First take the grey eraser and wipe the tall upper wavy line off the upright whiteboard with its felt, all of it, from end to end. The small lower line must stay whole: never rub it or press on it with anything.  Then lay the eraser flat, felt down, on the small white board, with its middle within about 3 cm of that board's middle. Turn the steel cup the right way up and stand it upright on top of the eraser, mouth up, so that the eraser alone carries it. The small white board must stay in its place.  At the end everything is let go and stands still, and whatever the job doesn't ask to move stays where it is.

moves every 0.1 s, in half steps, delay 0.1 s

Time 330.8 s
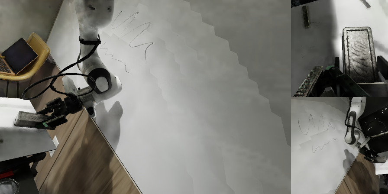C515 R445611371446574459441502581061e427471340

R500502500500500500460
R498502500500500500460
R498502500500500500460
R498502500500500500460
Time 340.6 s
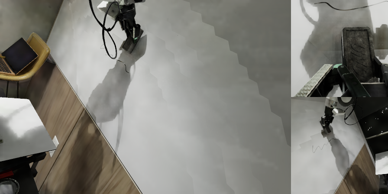C515 R481499439550563560424498565044e392448303

R672504398501504494490
R663506407503504492490
R654506414503502492490
R630504434503502492490
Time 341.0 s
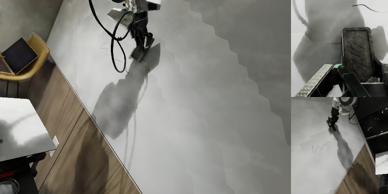C515 R497501425550564559425498566044e393448299

R612500450503502490490
R585496474503502490490
R566494493505502491490
R555494503505502491490
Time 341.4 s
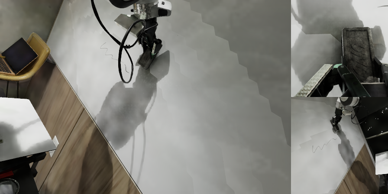C515 R506502417550564559425499566044e395448298

R549494505505502493490
R549494503503502494490
R549494503503502494490
R549494503503502494490
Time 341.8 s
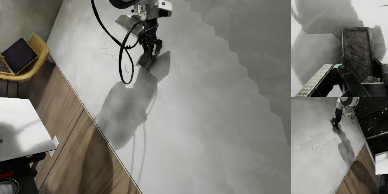C515 R506502417550563559425499566044e395448298

R549494503503502494490
R550494499503502494490
R552494495503502494490
R544494480503502494490
R537494465503502492490
R516508441497502496490
R491520422494502501490
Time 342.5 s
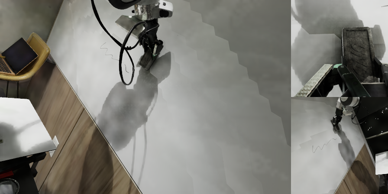C515 R508502416551563559425499566044e395448298

R453548408482500513490
R412572401470496520490
R377602402458496534490
R362620404451496543490
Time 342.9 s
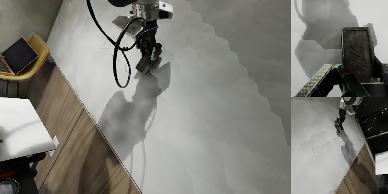C515 R505509406548571552426501567044e392448294

R358634405448496548490
R362640406444498548490
R366644407442498548490
R369644411442498548490
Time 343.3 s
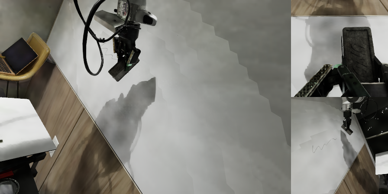C515 R487529394528591530424502565044e387448290

R373644415442498548490
R376644418440498551490
R378646420440498551490
R378644424440498551490
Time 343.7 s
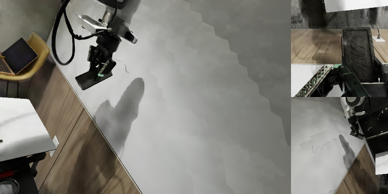C515 R469550381504600502423502564044e390448295

R377642428440496551490
R375640430441496553490
R378636436443498552490
R381632442446500550490
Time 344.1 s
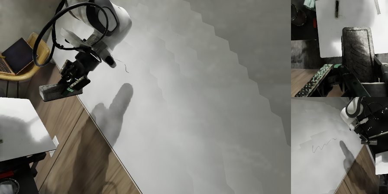C515 R452572369481594471422503562044e399449307

R394626452454502545490
R406622463461502540490
R428608474472502530490
R443598484481504523490
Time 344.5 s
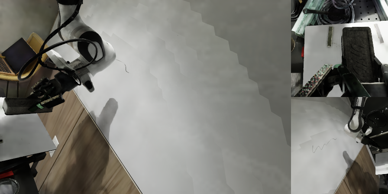C515 R439593359465580450420503560044e410455323

R461580495492504513490
R472566504497506508490
R477544507501506506490
R481528511503506504490
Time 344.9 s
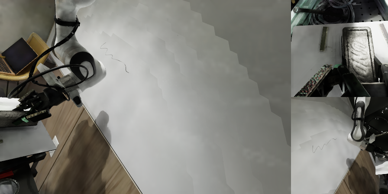C515 R435607356461574445420502560044e417462333

R484514512503504504490
R484506512503504504490
R484500512503504504490
R484500512503504504490
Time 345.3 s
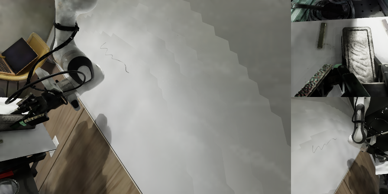C515 R434610356461574445420502560044e419464335

R483500510503504504490
R483500510503504504490
R483500510503504504540
R485500510503504504540
R489500506502502502540
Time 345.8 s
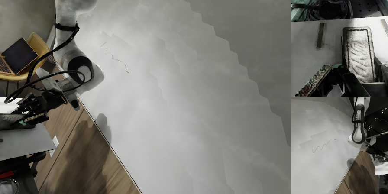C515 R433610357459574446421501561048e418464336

R494498501500500502536
R499498496500500500527
R503496495500500500518
R503496495500500500508
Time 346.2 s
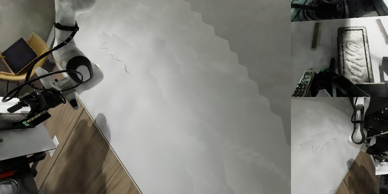C515 R432610358459574446421501562084e418464336

R501496496
R500496498
R500496498
R498496498
R498496498
R500496498
R500496498
R500496498
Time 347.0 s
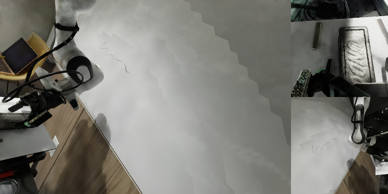C515 R432610358459574447421500562088e418464336

R500496498
R500496498
R500496498
R499498496
R497498496
R497498496
R497498496
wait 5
R502492500
R502484500
R506462499
R512444498
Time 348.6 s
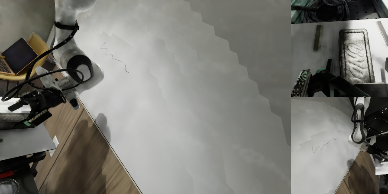C515 R432609357458573446421500562088e417463335

R526432484498506502500
R542426470499512504500
R565440445495520509500
R585456428493526511500
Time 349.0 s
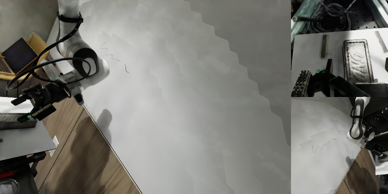C515 R434599355456572447423500564088e416460330

R604480407490534514500
R617500397488538516500
R626514390486540518500
R632524387483540521500
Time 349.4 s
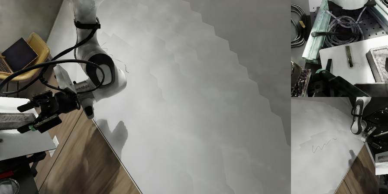C515 R447593340442567454436497577088e421460325

R632528389481540521500
R631532393481538521500
R619532411483532521500
R605532425486528518500
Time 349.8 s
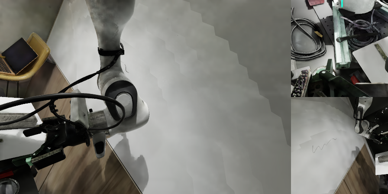C515 R464594322427558464454497589088e434467323

R582530452488522514500
R565528471491516511500
R543524490493508507500
R529522502495504505500
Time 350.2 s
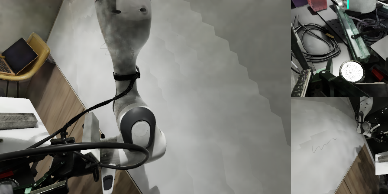C515 R474595312420552471465499594088e444475323

R519520507
R515518508
R513518506
R513518504
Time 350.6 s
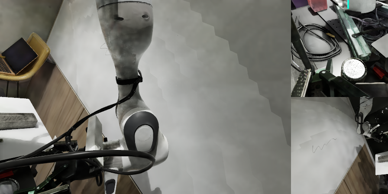C515 R475595312419551471466499594088e446477323

R511518505
R508514503
R504510501
hold
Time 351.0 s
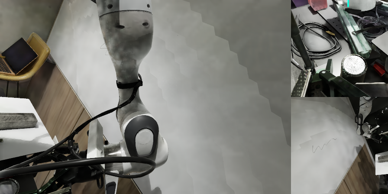C515 R477598313419550471466500594088e448479324

hold
R498494502
R498494500
R498496500
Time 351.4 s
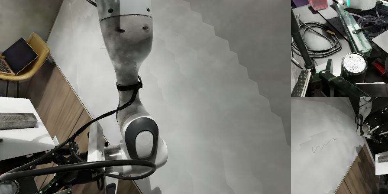C515 R477598313418550470466500594088e449481325

R496496501
R496496501
R496496501
R496496501
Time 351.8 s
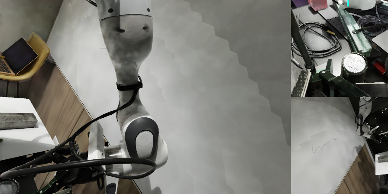C515 R477598313418550470466500594088e449481325

R496496501
R496498499
R496498499
R494500499
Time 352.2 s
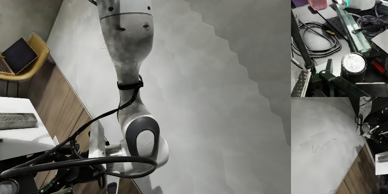C515 R477598313419550471467500594088e449480324

R496500499
hold
hold
hold
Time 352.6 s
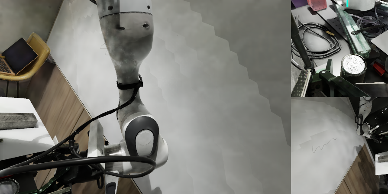C515 R476597313418550471467500594088e449480324

hold
R497508496499498506500
R493512495496498513500
R481528491490498530500
R474544485484498545500
R473564481480498557500
R477580479477496564500
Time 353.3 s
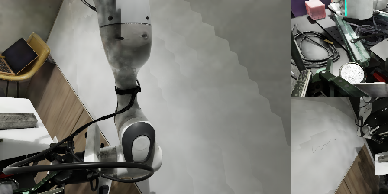C515 R471598312413538470467499595088e452485325

R485588480478496560500
R494588483483496551500
R504576485489496536500
R511562488493496525500
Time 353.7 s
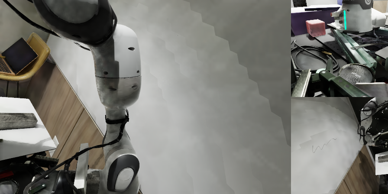C515 R465608310406510468468501595088e461506328

R517542492496496517500
R520528495500496512500
R520518495501496508500
R518514496501496506500
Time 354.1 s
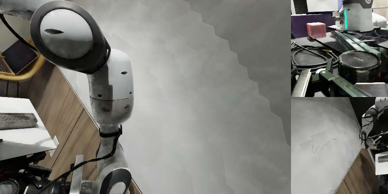C515 R464613310405502468468501595088e464517329

R513512494501496506500
R511510492501496506500
R509512491501496506460
R509512491501496506460
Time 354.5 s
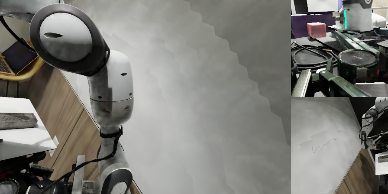C515 R465613310405502467467501595087e464518329

R509512491503496506460
R507510491501496504460
R505506493500498502460
R505504495500498500460
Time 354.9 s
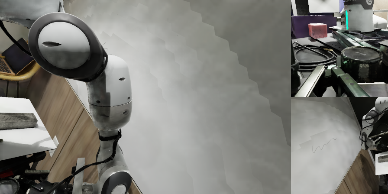C515 R466614309406499467467500594061e464521329

R503506495502498498460
R503506495502500498460
R502506498
R500506498
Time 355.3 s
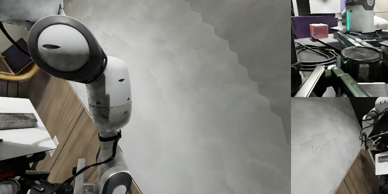C515 R466614309406499466466499594061e464522328

R500504498
R498504500
R498504500
R498504500
R498504500
R498504500
R498504500
R498504500
R498504500
R498504500
R498496500
R498488500
R499464506506498499490
R497442510510498503490
R491410521525494509490
R482382533538492515490
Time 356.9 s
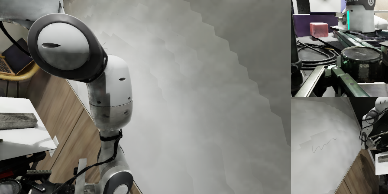C515 R467613309406500466466496594061e464520328

R468368547556488527490
R459364556569486535490
R451378557579484544490
R449394554583484549490
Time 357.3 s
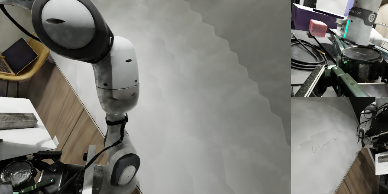C515 R466602316408502461463466586061e462510329

R450412545586484555490
R451426539585484557490
R454434535585484559490
R456438534585484559490
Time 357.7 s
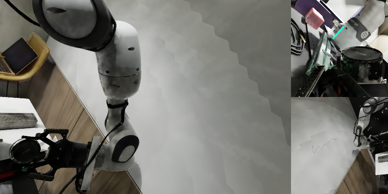C515 R461595326412500453470424557061e460504328

R458438534583484559490
R461438536583484559490
R460440534583482559490
R460442534581482561490
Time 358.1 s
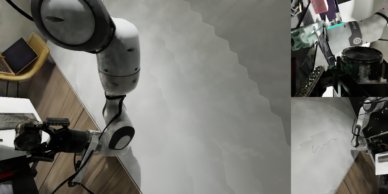C515 R456592333416499446491402516061e460502327

R456446530579482564490
R453452529576482568490
R451458525574482570490
R449466525571480575490
